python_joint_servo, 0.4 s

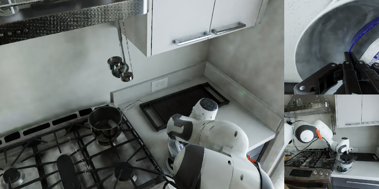R joints -38 43 24 -96 -8 148 -41, 706 -195 80, 25 10 -96, -43 90 -2, 5. Camera -50 46 1035, 76 -3 -64, -4 -100 0
arm.servo_j([-0.670, 0.745, 0.417, -1.681, -0.143, 2.587, -0.723])
arm.gripper.move(0.005)

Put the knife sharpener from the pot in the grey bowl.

arm.servo_j([-0.650, 0.797, 0.399, -1.615, -0.156, 2.611, -0.714])
arm.gripper.move(0.000)
